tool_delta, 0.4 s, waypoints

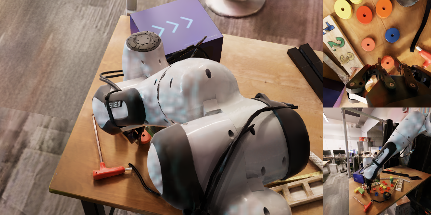R -34 1163 766, 0 100 0, -71 0 -71, 36. Camera 1190, 1 81 59, 100 -1 0

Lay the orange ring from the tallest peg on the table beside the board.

R498500510500500503485
